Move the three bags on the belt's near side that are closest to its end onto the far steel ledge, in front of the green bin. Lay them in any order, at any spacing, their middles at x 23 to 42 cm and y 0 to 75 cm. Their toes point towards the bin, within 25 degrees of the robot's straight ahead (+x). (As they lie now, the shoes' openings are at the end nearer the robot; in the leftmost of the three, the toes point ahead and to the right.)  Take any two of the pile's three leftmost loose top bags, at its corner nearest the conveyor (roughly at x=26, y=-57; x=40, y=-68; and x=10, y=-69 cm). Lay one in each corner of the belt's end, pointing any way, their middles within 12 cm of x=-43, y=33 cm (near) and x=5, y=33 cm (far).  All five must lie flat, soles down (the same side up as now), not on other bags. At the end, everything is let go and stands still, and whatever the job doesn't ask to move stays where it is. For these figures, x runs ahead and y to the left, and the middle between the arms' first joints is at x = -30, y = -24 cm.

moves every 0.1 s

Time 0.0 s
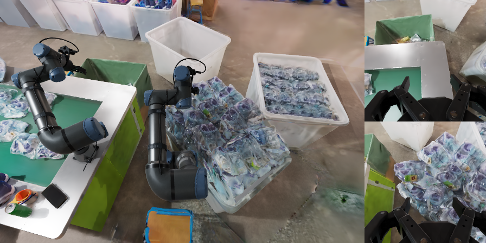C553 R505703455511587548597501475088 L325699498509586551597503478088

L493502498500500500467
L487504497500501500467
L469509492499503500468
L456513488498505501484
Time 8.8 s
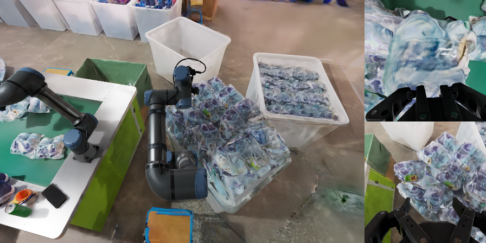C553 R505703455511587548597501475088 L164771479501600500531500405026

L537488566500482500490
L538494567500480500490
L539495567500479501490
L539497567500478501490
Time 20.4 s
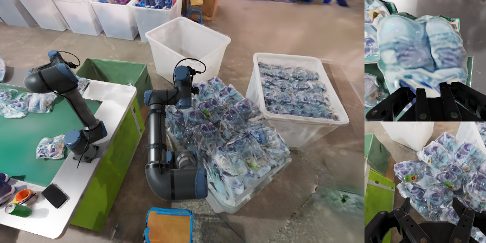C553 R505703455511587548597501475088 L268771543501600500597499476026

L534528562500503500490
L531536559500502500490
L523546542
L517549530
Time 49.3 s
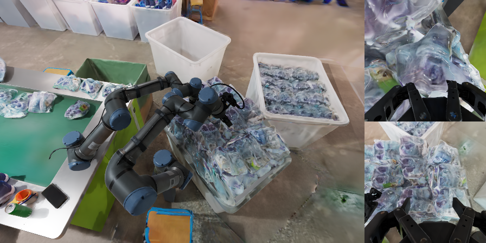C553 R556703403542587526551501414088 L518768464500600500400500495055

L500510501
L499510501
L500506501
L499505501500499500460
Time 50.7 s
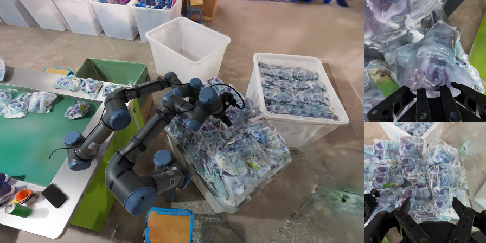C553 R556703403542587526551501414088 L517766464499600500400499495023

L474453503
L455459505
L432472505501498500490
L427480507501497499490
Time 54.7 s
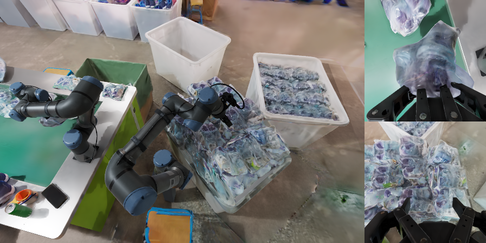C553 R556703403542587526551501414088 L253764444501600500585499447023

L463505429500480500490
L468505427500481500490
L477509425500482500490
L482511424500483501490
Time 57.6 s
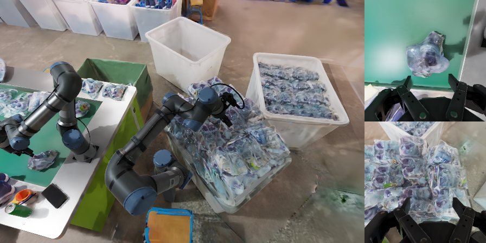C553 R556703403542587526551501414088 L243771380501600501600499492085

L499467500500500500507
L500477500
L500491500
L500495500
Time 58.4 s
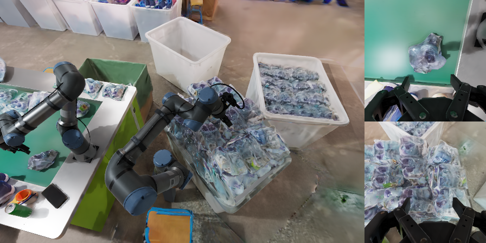C553 R556703403542587526551501414088 L243764380501600501600499492088

hold
hold
hold
hold
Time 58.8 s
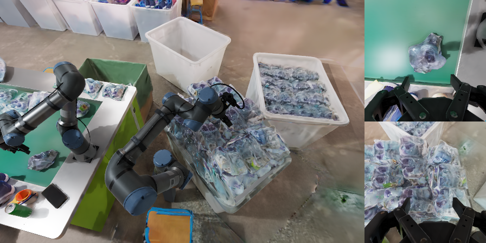C553 R556703403542587526551501414088 L243764380501600501600499492088

hold
hold
hold
hold
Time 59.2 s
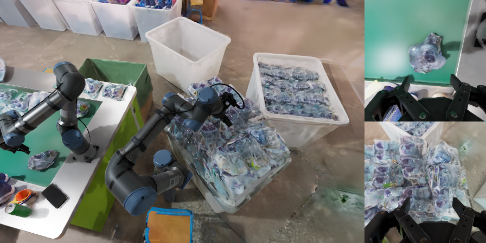C553 R556703403542587526551501414088 L243764380501600501600499492088

done
